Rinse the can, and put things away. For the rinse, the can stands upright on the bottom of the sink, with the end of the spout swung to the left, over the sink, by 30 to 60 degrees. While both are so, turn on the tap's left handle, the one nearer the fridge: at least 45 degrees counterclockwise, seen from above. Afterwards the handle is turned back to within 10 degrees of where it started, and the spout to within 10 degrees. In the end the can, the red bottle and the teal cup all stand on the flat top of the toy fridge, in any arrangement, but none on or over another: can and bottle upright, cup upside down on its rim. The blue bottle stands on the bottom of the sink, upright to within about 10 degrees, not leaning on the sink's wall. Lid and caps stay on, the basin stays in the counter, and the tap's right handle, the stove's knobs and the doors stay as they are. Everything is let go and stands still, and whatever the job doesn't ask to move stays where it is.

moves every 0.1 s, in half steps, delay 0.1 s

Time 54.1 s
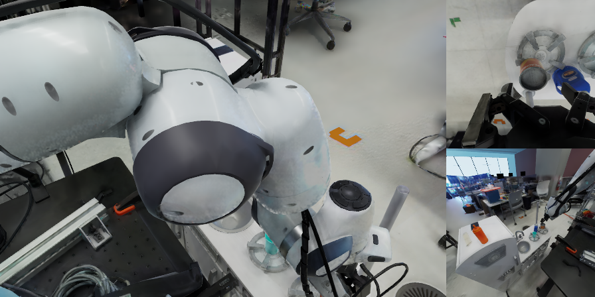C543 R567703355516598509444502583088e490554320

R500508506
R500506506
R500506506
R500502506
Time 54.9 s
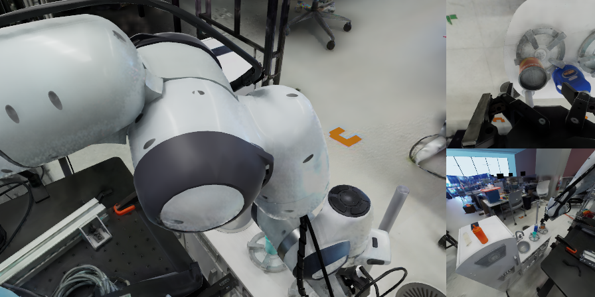C543 R568704356517598511444500583088e490556319

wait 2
R502518502
R504532504
R508544504
R506538504
R508536504
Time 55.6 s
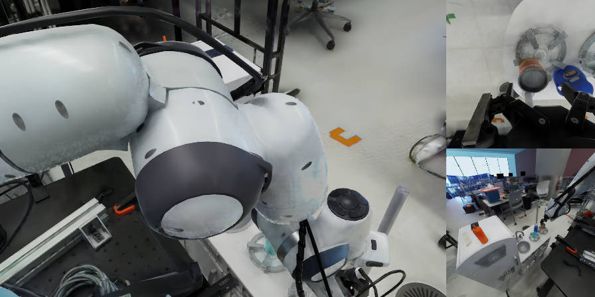C543 R568707356517598512444500583088e490558319

R508532506
R510528506
R508526504
R506526504
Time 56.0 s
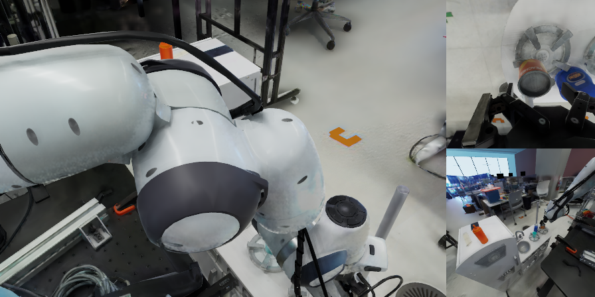C543 R569711357518598512444500583088e490564319

R504524504
R504524504
R502520502
R502514502
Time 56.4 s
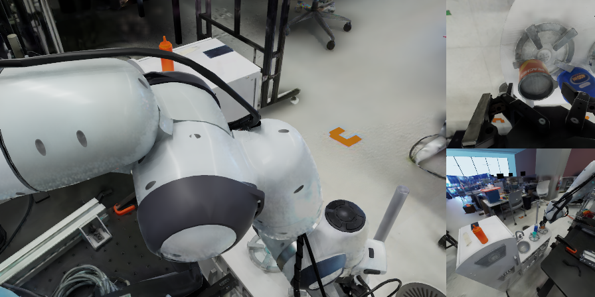C543 R570714357519597513444500583088e489567319

R500508502496500504500
R498504502496500504500
R496504502496498504500
R496504502496498506500
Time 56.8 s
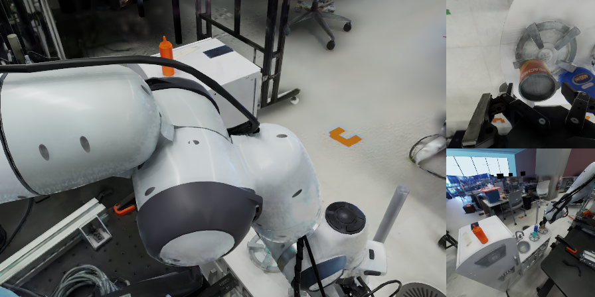C543 R570715357519597512444500583088e489569319

R496502502
hold
hold
hold
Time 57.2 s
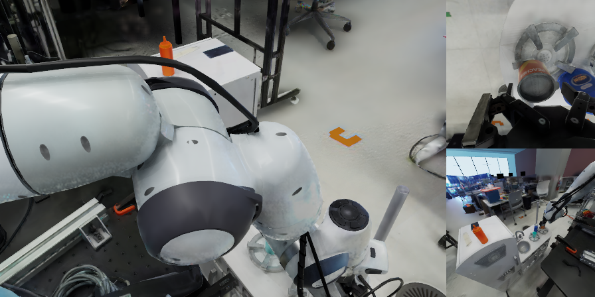C543 R570715358516598511443500582088e489569319

hold
hold
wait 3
R502500498500500498460
R502500498500500498460
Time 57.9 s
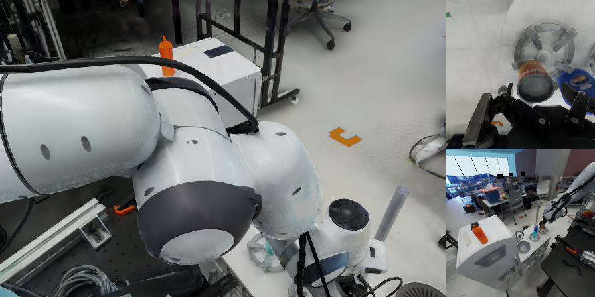C543 R570715358516598511443500582086e489569320

R502500498500500498460
R502500498500500498460
R500500498500500498460
R500500498500500500460
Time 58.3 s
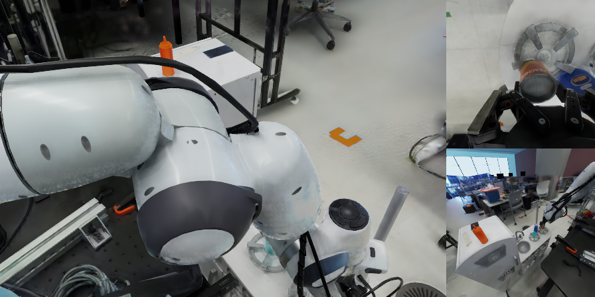C543 R570715358516598511443500582066e489569320

R500500498500500500460
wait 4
R498458498
R496414500
R465386517498496500490
R429370532498492502490
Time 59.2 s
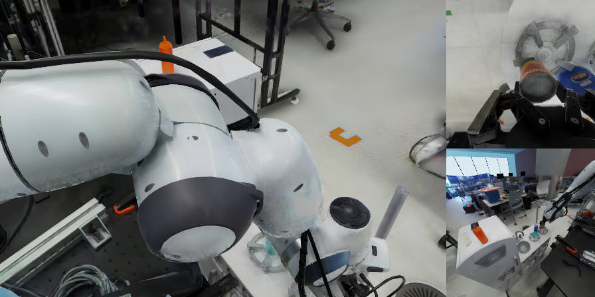C543 R571712358517598512443500582065e489566320

R401386545498492504490
R388410550498492504490
R386430548498492504490
R409450531
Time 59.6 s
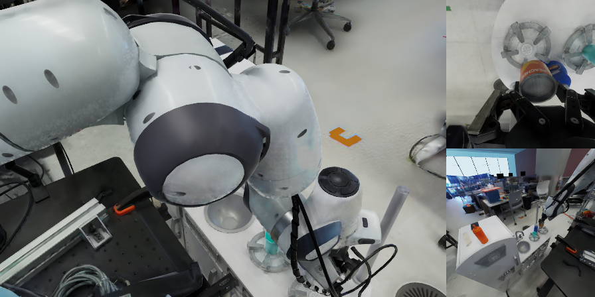C543 R563699366517598513438500579065e489551324

R417458533498496502490
R421460541498496502490
R418460553498496500490
R431464544
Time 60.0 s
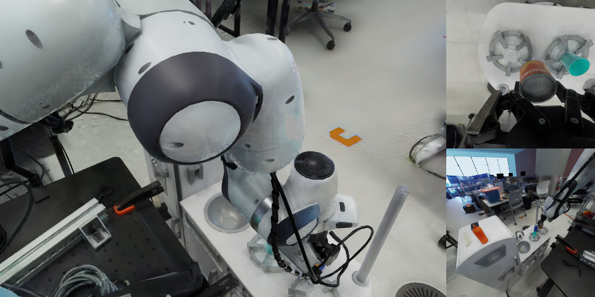C543 R552697372516598513435500576065e486544329

R430466550498496500490
R430468552498496502490
R426470560500494502490
R439472546
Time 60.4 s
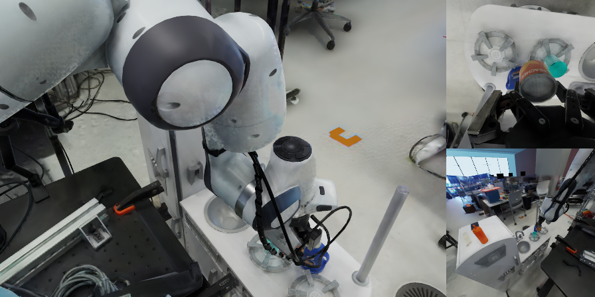C543 R543695381515598513432501573065e483541336

R438474550500498500490
R436478552500498500490
R428478562500496500490
R440480552
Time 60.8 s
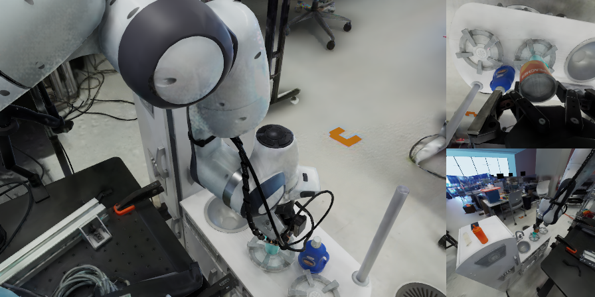C543 R535694391514598514429500570065e479540343

R440480554500498500490
R440482556500498500490
R434482564500496500490
R444484552
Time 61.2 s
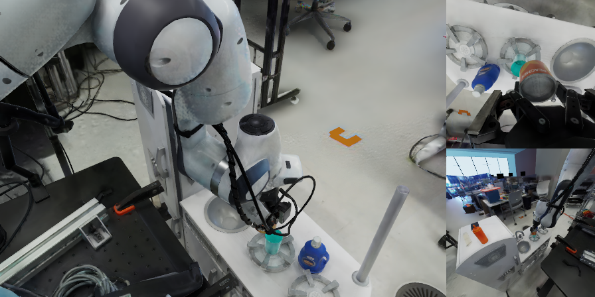C543 R528695399514598514427501568065e475540348

R442488554500496500490
R442494558500496500490
R438500566500496500490
R450500554
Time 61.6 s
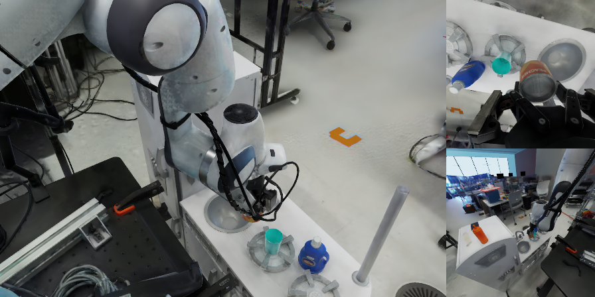C543 R520695408513598515424501565065e470540354

R452514558500498500490
R456526561500496500490
R454538570500494500490
R466534557
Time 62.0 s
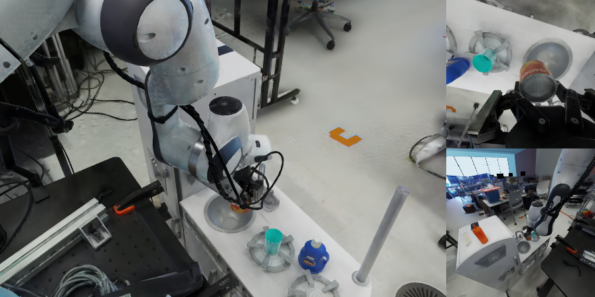C543 R513696416513598515421501562065e466541359

R470550555500496502490
R476562551498496502490
R478576555498494502490
R482564547
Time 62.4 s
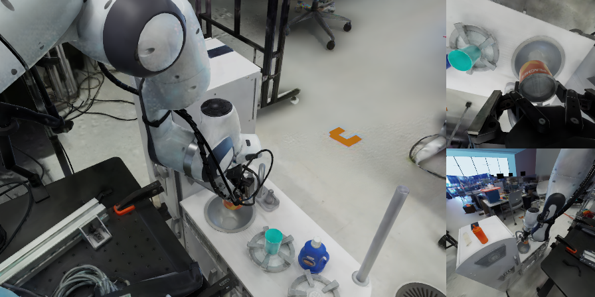C543 R508703424512598516419501558065e463549363

R487574540
R493582534500496502490
R497590530
R499576528
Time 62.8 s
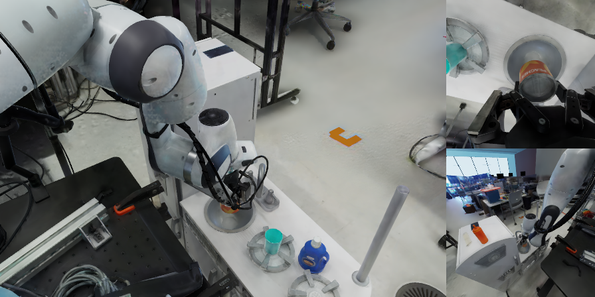C543 R506712427512598516417501556065e462559364

R497572524
R497562522
R497554520
R495546520
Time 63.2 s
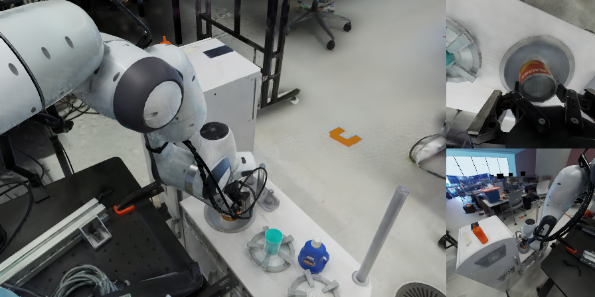C543 R507723428513598516417502556065e461570363

R495540518
R495532516
R495528516
R494524514
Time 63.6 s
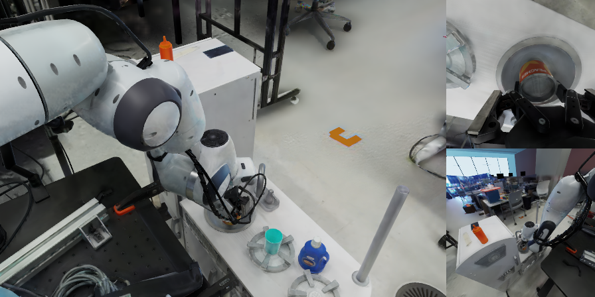C543 R507728428513598516417502556065e459577362

R494524514
R492524512
R492518512
R492512510
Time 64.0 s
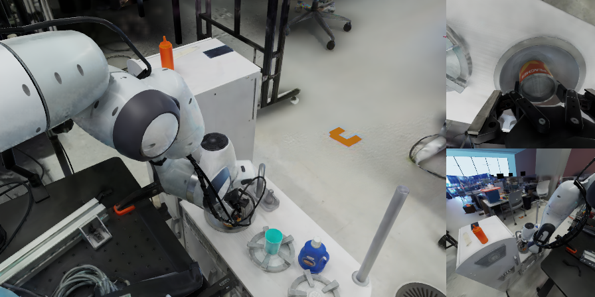C543 R507731429513598516417502556065e459581361

R492506510
R492504510
R492502510
R492502508
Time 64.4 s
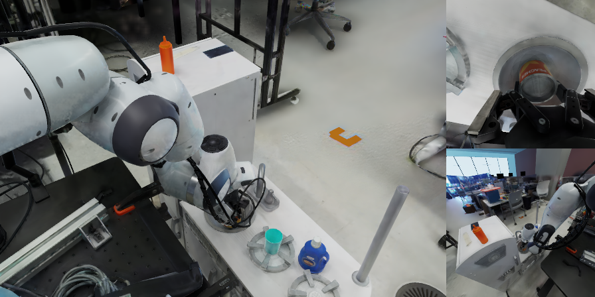C543 R507732429513598517417502556065e458582360

R494500508
R498500504
hold
hold
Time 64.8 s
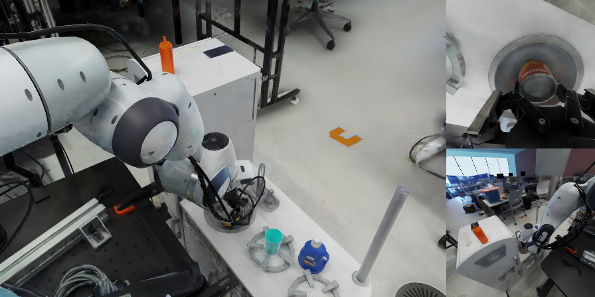C543 R506732430511598516417500556065e458583360

hold
hold
hold
hold
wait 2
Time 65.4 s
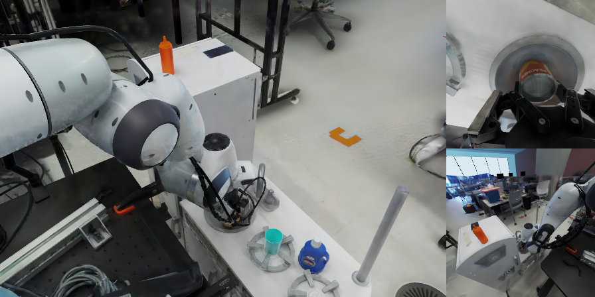C543 R506732430511598516417500556065e459583360

hold
R500506498
R502512496
R502514496
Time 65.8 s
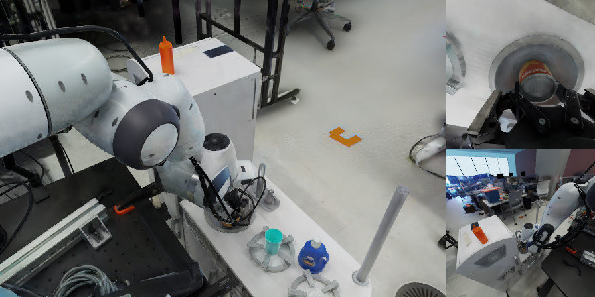C543 R506733430511598516417500556065e459583360

R502518496
R504520498
R504520500
R504522502
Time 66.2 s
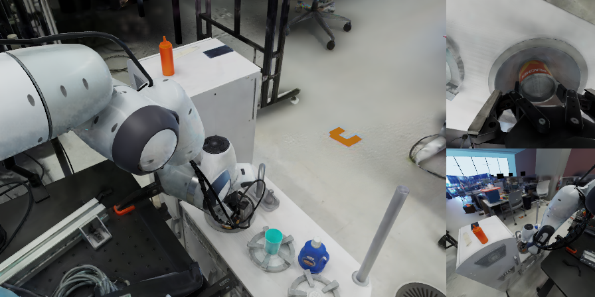C543 R506735429511598516417500556065e458585359

R502516502
R500512502
R496510502
R494510500
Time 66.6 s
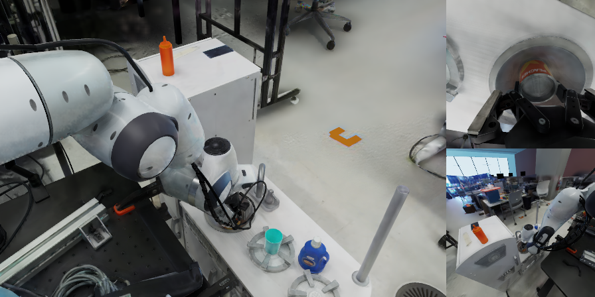C543 R507736430512598516417501556065e458587358

R500500500
hold
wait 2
R500500500500500500520
R500500500500500500520
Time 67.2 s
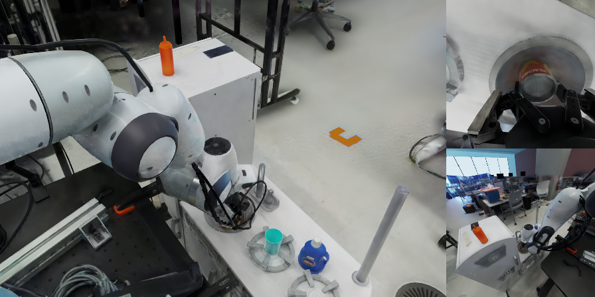C543 R507736430511598516417500556065e458587358

R500500500500500500520
R500500500500500500513
hold
hold
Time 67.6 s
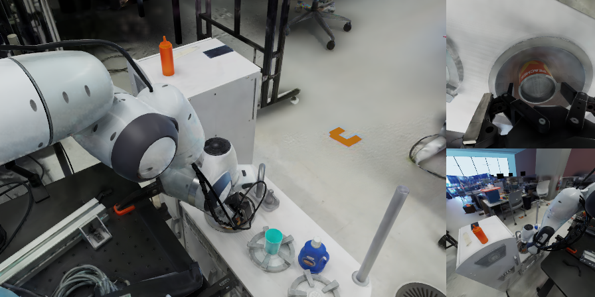C543 R507736430511598516417500556085e458587358

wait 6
R496466494
R494432488
R493398484
R493372476498498500500
R501350468494494502500
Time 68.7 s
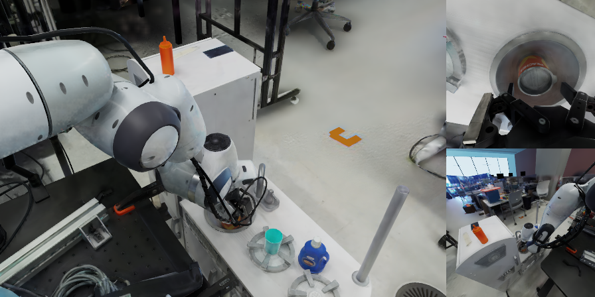C543 R507730431512598518417500556085e459581360

R505340458492492502500
R508334454492490502500
R506334450492488502500
R515342455492488504500
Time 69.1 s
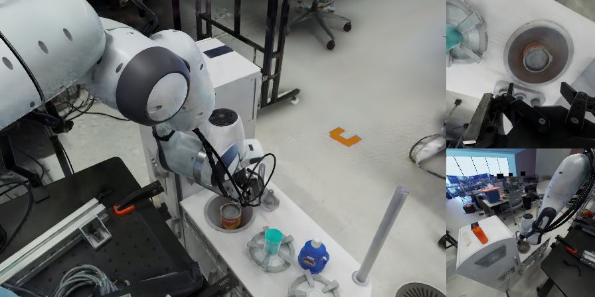C543 R512711431512598518415501552085e464562361

R525352463492488506500
R529392471492492506500
R527428477494496506500
R517462483494498504500
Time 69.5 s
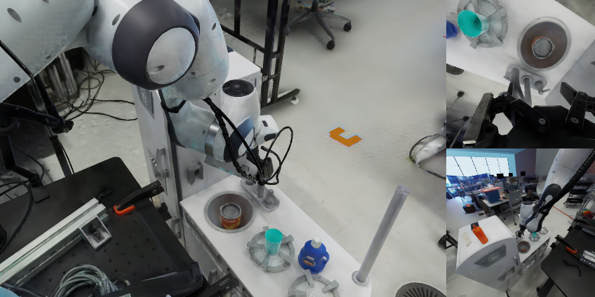C543 R520691430510598516412501547085e468546357

R510484488
R508492494
R510492500
R514492502
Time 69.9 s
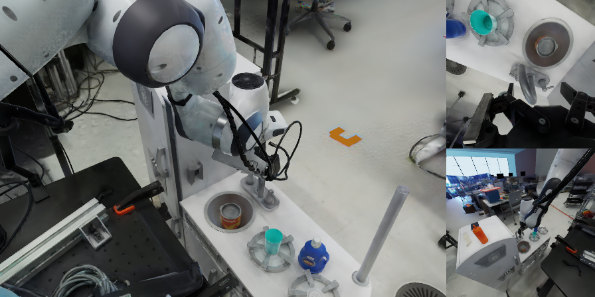C543 R522689429509598515412501547085e470544355

R516492501
R516496501
R514498502
R508500502
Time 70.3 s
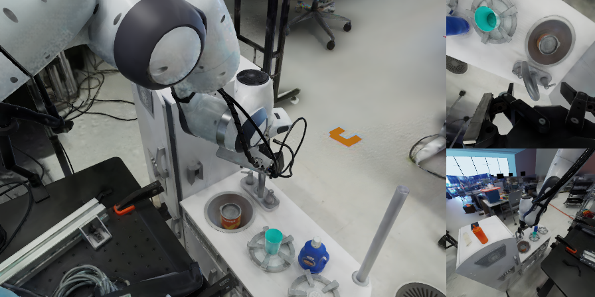C543 R525688429509598515412501547085e470544355

hold
R498504500
R496504500
hold
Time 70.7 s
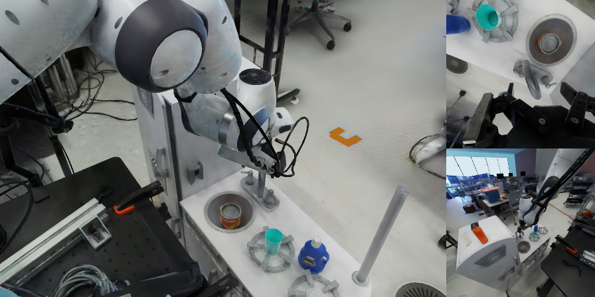C543 R526688430509598515412501547085e471544355

hold
hold
hold
hold
R506520500500500500460
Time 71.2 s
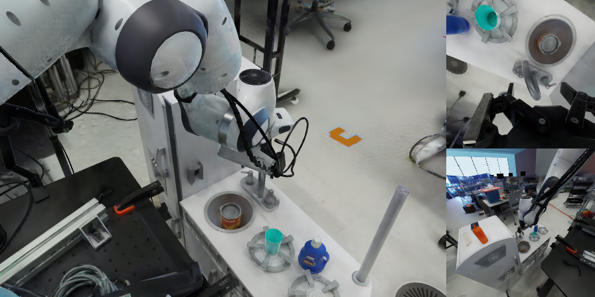C543 R525688430509599514412501547085e471545355

R512540502500500500460
R518558503500498500462
R520570507502498500473
R506556512502498500483
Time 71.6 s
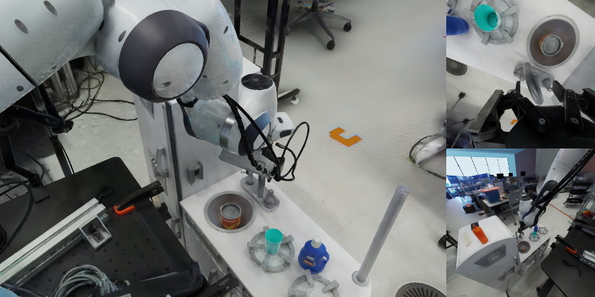C543 R526693429508599514412501547057e471549355

R490538514502498500494
R477518517
R471504517
R471496517
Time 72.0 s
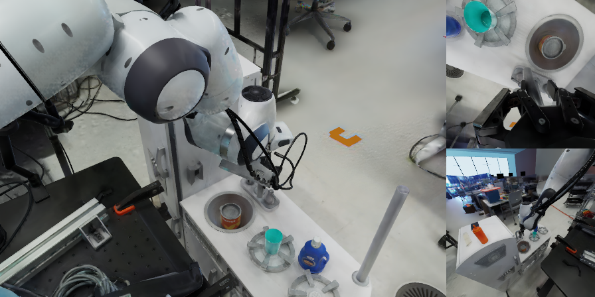C543 R525699430507599514411500546045e471555355

R468496515
R468496513
R468496509
R468496507
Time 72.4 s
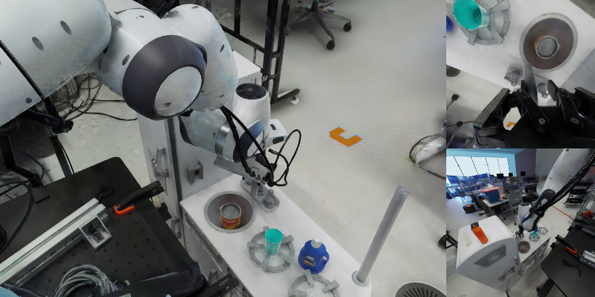C543 R521699433507599514411499545045e470555357

R470494507
R474492495502504496500
R475492485502504494500
R477474473502502494500
